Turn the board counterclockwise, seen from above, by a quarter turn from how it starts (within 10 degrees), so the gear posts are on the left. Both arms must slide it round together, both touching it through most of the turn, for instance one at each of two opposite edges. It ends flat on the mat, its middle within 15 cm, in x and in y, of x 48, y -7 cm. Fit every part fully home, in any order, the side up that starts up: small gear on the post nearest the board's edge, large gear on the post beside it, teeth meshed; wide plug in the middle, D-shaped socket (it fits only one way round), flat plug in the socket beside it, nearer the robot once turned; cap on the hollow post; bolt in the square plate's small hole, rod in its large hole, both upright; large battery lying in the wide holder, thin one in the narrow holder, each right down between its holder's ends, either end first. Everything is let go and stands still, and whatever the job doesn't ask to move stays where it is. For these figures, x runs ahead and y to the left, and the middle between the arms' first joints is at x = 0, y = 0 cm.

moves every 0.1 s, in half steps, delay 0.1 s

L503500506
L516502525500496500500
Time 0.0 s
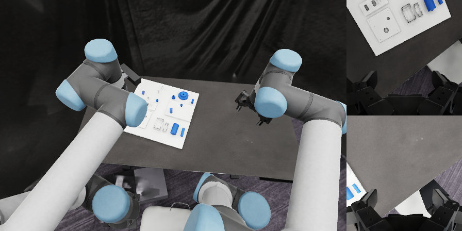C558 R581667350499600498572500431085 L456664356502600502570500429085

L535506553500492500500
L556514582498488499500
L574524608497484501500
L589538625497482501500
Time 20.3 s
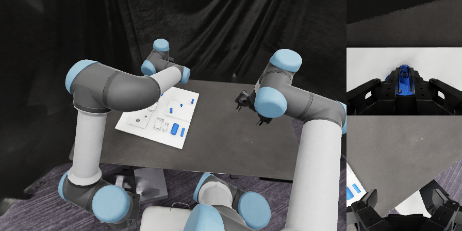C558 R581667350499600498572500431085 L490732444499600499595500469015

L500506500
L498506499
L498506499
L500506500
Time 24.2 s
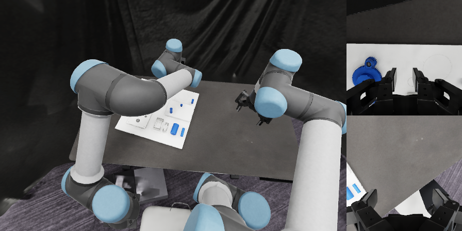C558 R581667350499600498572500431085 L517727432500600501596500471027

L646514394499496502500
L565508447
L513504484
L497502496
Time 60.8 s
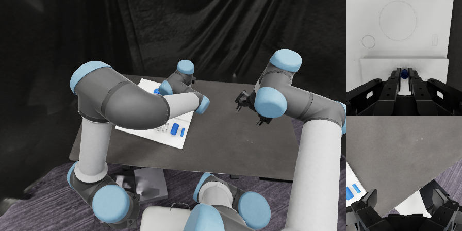C558 R581667350499600498572500431085 L519732410500600500595500470012

L504476505
L504474505
L504462505
L504452505
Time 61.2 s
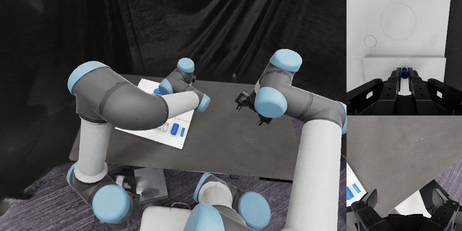C558 R581667350499600498572500431085 L519729410500600499595500470012

L504460505
L504478505
L503490504
L504492502
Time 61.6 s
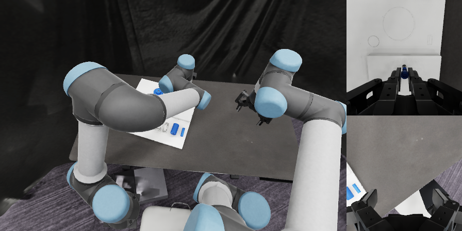C558 R581667350499600498572500431085 L519725411500600500595500470012

L504492502
L504492502
L502494501
hold
hold
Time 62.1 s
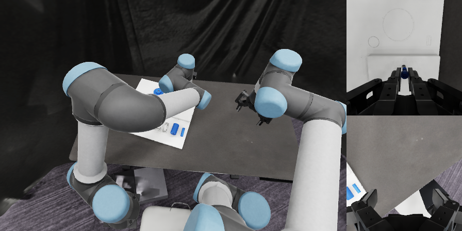C558 R581667350499600498572500431085 L519724411501600500595499470012

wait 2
L468502496
L387506478
L292514447
L241520415
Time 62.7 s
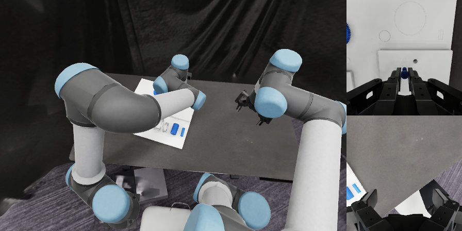C558 R581667350499600498572500431085 L501725407501600500595499470012

L259522399499500502490
L333518417
L424510456
L480506487
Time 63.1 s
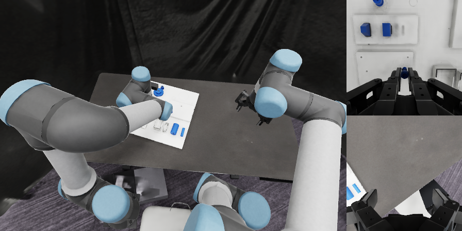C558 R581667350499600498572500431085 L468728392500600500595500470012

L499502497
L497504496
L496504498
L498504499
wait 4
L498502499
L499504497
L499506497
L499506497
L500506500
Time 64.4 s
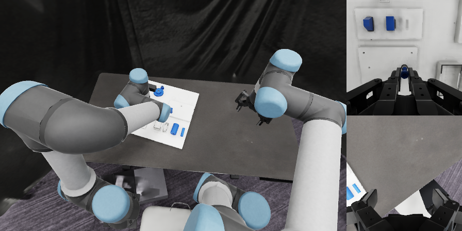C558 R581667350499600498572500431085 L468729392500600500595500470012

L500506500
L500506500
L500504500
L498504499
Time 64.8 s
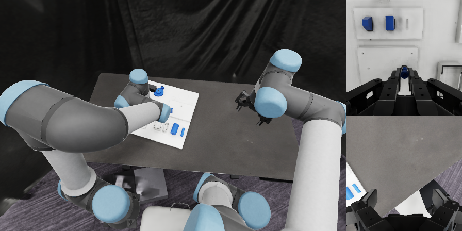C558 R581667350499600498572500431085 L468730392500600500595500470012

L498504499
L498504499
hold
L501502498
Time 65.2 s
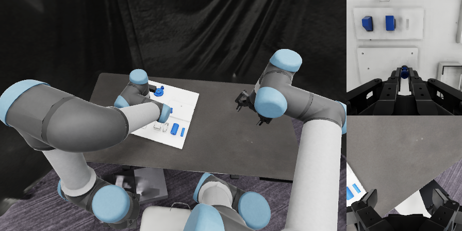C558 R581667350499600498572500431085 L468730392500600500595500470012

L501502498
L500504500
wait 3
L500500500
L500502500
hold
hold
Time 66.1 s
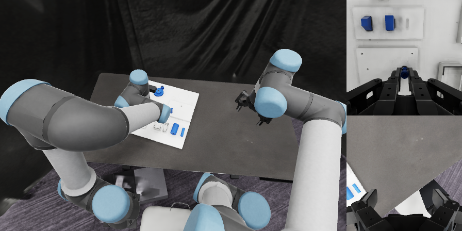C558 R581667350499600498572500431085 L468731392500600500595500470012

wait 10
L500502500
L500504500
L498506499
L499506497
L500508500
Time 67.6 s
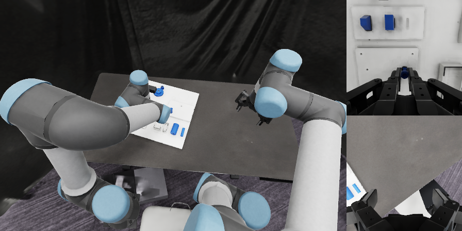C558 R581667350499600498572500431085 L468732392500600500595500470012

L500508500
L500506500
L500502500
hold
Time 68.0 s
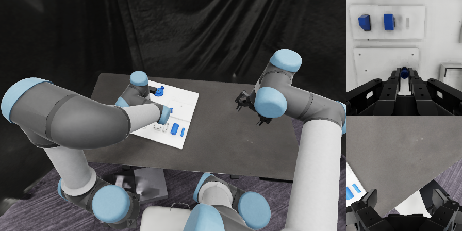C558 R581667350499600498572500431085 L468733392500600500595500470012

L500502500
L500502500500500500518
L500500500500500500518
L500500500500500500518
L500498500500500500509
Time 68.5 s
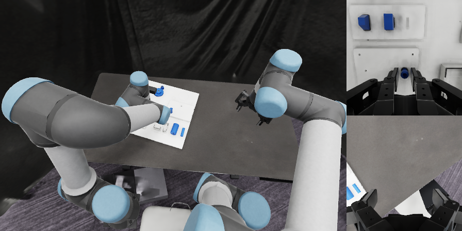C558 R581667350499600498572500431085 L468733392500600500595500470030

L503486504
L505476507503500499500
L503460506
L503450504
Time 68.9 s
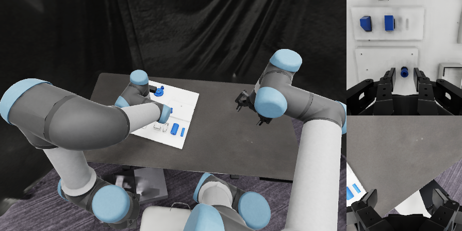C558 R581667350499600498572500431085 L468730392500600500595500470030

L502440501
L501440503
L501460503
L503480504
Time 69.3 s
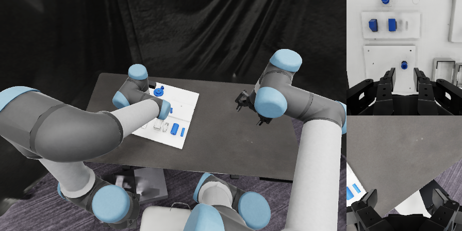C558 R581667350499600498572500431085 L468721392500600500595500470030

L503494504
L503494504
L501496503
hold
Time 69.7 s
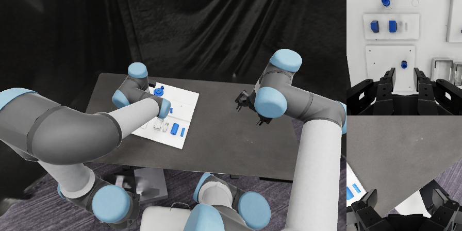C558 R581667350499600498572500431085 L468720392500600501595500470030

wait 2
L543502514
L637508537
L726518549497500501500
L714522533
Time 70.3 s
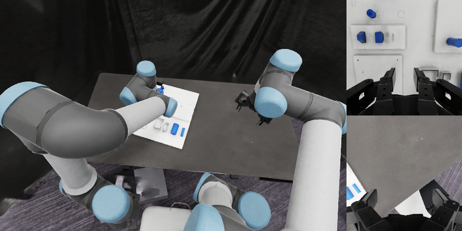C558 R581667350499600498572500431085 L489721398500600501595500470030

L617516511
L530508498
hold
hold
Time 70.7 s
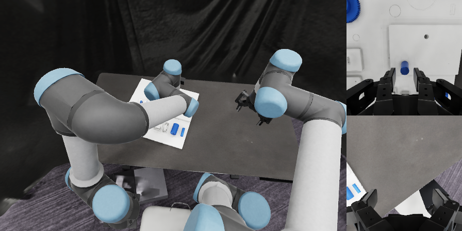C558 R581667350499600498572500431085 L504722399500600500595500470030

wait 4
L499514497
L499524497
L500532500
L502530501
L502524501
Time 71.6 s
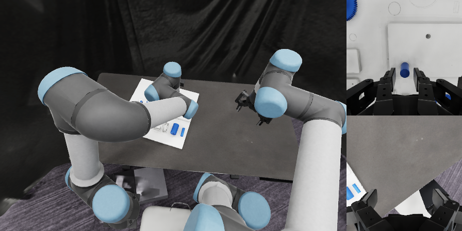C558 R581667350499600498572500431085 L504727400500600500595500470030

L500514500
L498506499
L499504497
L499504497
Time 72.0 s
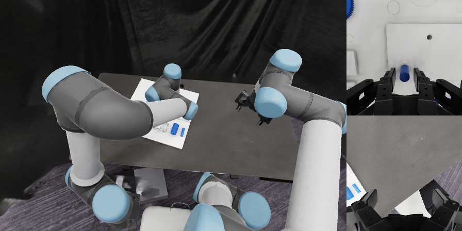C558 R581667350499600498572500431085 L504729400500600500595500470030

hold
L500504500
hold
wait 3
L500500500500500500470
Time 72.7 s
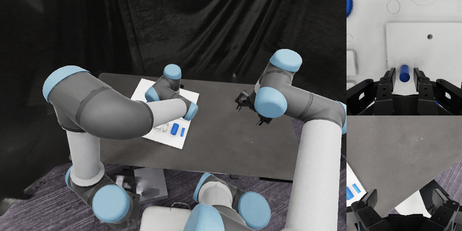C558 R581667350499600498572500431085 L504729399500600500595500470030

L500500500500500500470
L500498500500500500473
L500498500500500500485
L502494501500500500485
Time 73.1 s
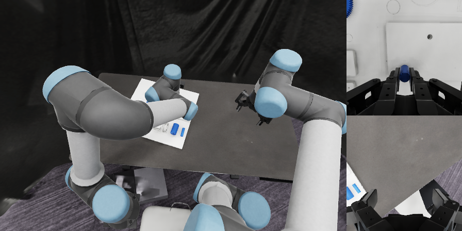C558 R581667350499600498572500431085 L504729399500600500595500470015

L503488504501500498485
L504482505
L504480505
L504478505
L504474505
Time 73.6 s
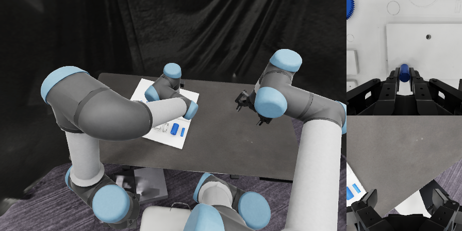C558 R581667350499600498572500431085 L504727400500600500595500470015

L504460505
L504444505
L504456505
L504476505
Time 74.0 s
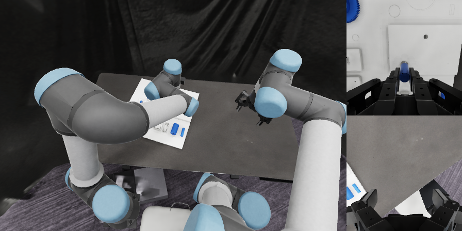C558 R581667350499600498572500431085 L504720400500600500595500470015

L503494504
L503494504
L501496503
L502496501
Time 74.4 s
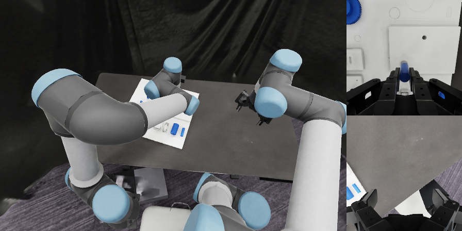C558 R581667350499600498572500431085 L504720400501600500595499470015

hold
hold
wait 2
L436500493
L302504459
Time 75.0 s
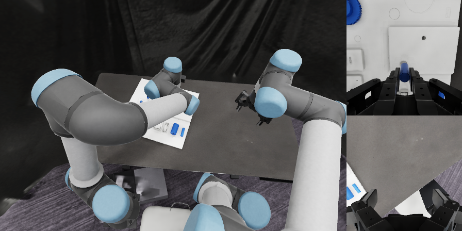C558 R581667350499600498572500431085 L502719400501600500595499470015

L195510413
L279510426
L359510437499500502490
L449506472
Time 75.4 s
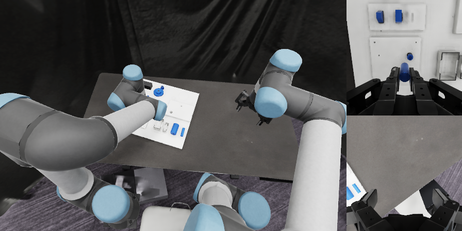C558 R581667350499600498572500431085 L463721388501600500595499470015

L460504478
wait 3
L499508497
L499512497
L499510497
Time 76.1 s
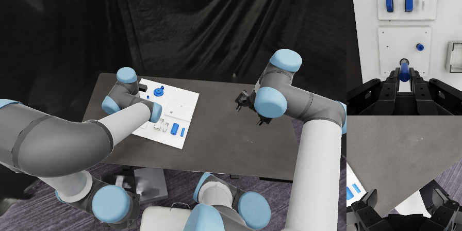C558 R581667350499600498572500431085 L458722386500600500595500470015

L498510499
L498512499
L499514497
L499510497
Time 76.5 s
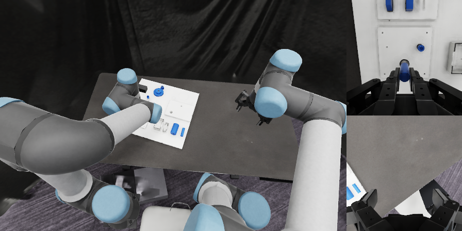C558 R581667350499600498572500431085 L458723386500600500595500470015

L499510497
L498510499
L498510499
L499510497
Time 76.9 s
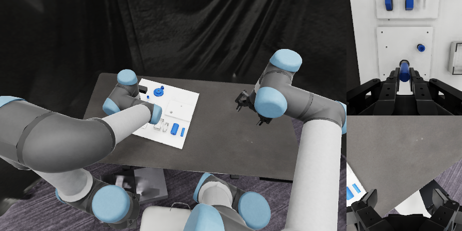C558 R581667350499600498572500431085 L458724386500600500595500470015

L499510497
L499508497
L498508499
L499508497
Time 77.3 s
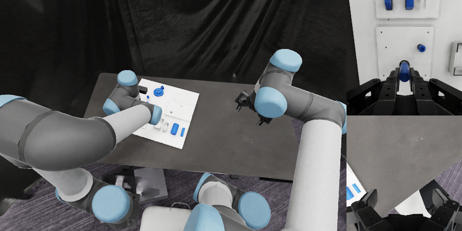C558 R581667350499600498572500431085 L458725386500600500595500470015

L499510497
L499508497
L498506499
L498506499
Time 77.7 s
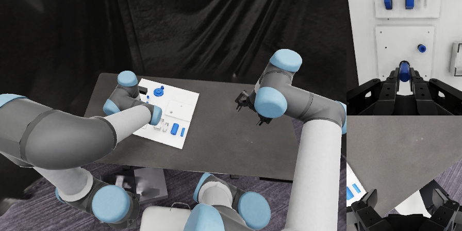C558 R581667350499600498572500431085 L457726385500600500595500470015

L499506497
L501506498
L499504497
L500504500
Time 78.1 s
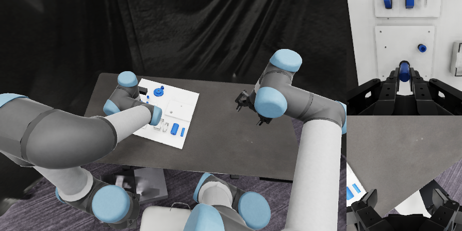C558 R581667350499600498572500431085 L457726385500600500595500470015

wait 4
L500502500
hold
L500502500
L500502500
hold
L500502500
hold
hold
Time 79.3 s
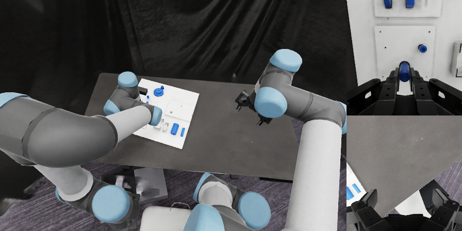C558 R581667350499600498572500431085 L457727385500600500595500470015

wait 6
L500502500
hold
L498504499
L499506497
L498508499
L500508500
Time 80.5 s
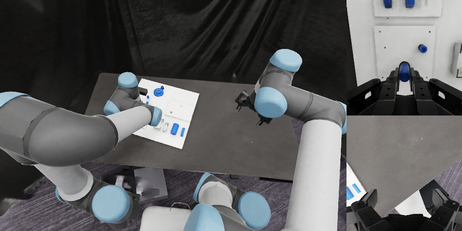C558 R581667350499600498572500431085 L457728385500600500595500470015

L500506500
hold
L500502500
hold
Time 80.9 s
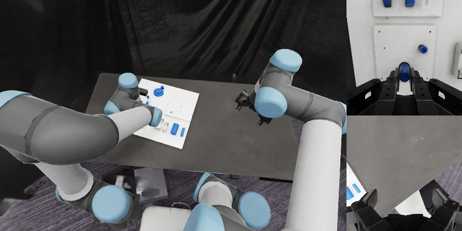C558 R581667350499600498572500431085 L458729385500600500595500470015

L500502500500500500514
L500500500500500500509
L500500500500500500509
L500498500
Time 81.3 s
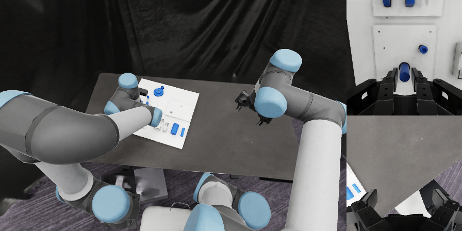C558 R581667350499600498572500431085 L458729385500600500595500470025

L502486505503500499500
L503476506
L502464505
L501460503
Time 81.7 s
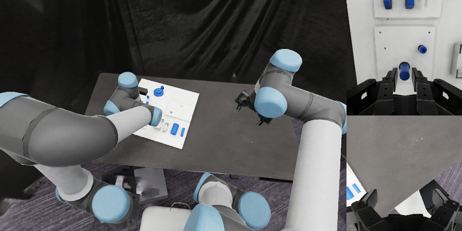C558 R581667350499600498572500431085 L458727386500600500595500470024

L501470503
L503484504
L503494504
L501494503
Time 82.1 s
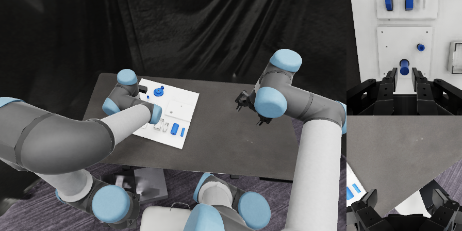C558 R581667350499600498572500431085 L458723385500600500595500470024

L501496503
hold
hold
hold
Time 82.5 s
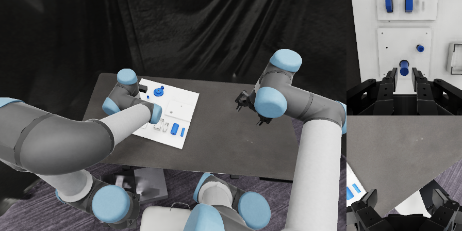C558 R581667350499600498572500431085 L458722386500600501595500470024

hold
L513502500
L553504499
L608508494500498500500
L656512484500496500500
L686514471500494500500
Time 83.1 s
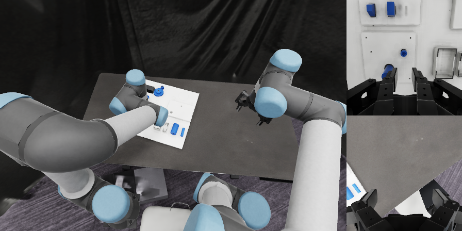C558 R581667350499600498572500431085 L474724385500600501596500471024

L698516452
L693516436498496499500
L670516428498496499500
L635512434
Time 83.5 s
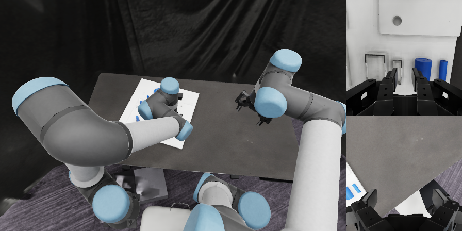C558 R581667350499600498572500431085 L509726374500600500596500474024

L586508455
L538504480
L509502496
hold
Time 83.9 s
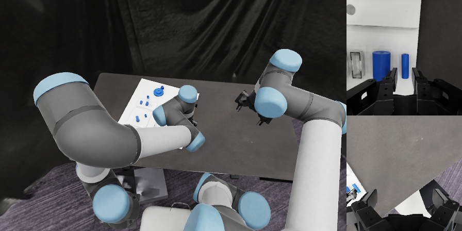C558 R581667350499600498572500431085 L519727368500600500597500474024

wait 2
L501512498499498502500
L499522497
L499530497
L498530499
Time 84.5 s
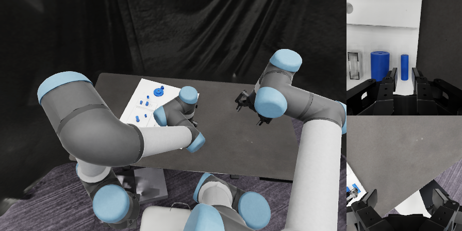C558 R581667350499600498572500431085 L520729368500600500597500475024

L500532500
L498532499
L496524498
L496514495
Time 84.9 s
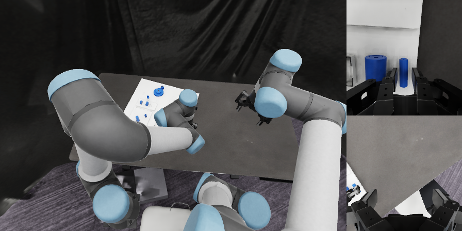C558 R581667350499600498572500431085 L520734369500600500597500475024

L496506495
L496506495
L495506497
L495506497
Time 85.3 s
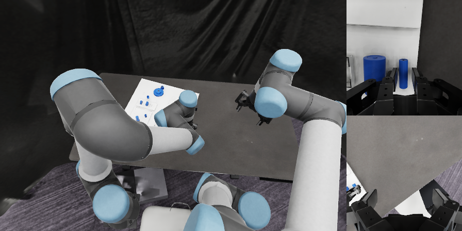C558 R581667350499600498572500431085 L520736369500600500597500475024

L496504498
hold
L500500500500500500476
L500500500500500500476
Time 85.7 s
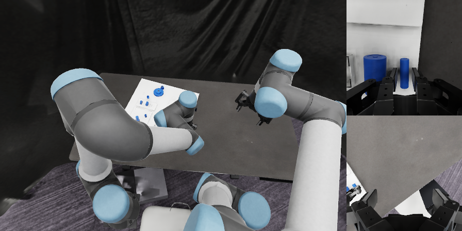C558 R581667350499600498572500431085 L520736368500600499597500475022

L500500500500500500478
L500500500500500500486
L502494501501500498486
L505488503501500498486
L504466502
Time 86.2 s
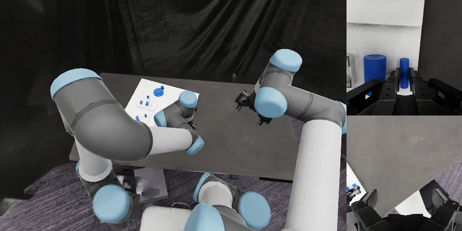C558 R581667350499600498572500431085 L520735368500600500597500475014

L502446501
L502430501
L504430502
L504430502
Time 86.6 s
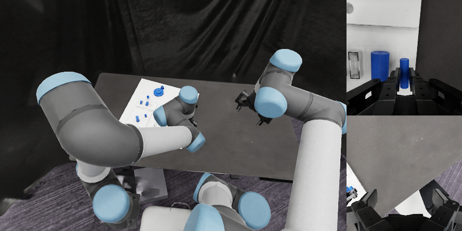C558 R581667350499600498572500431085 L520727368500600500597500475014

L504430502
L504452502
L505476503
L504494502
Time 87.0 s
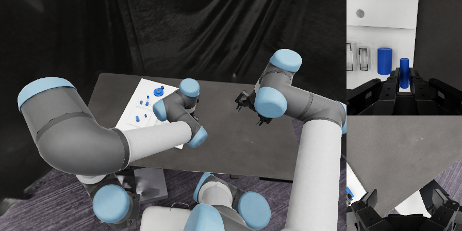C558 R581667350499600498572500431085 L520717368500600500597500475014

L504494502
L504496502
L504496502
L502496501
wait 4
L473516513500502500490
L409554535502506501490
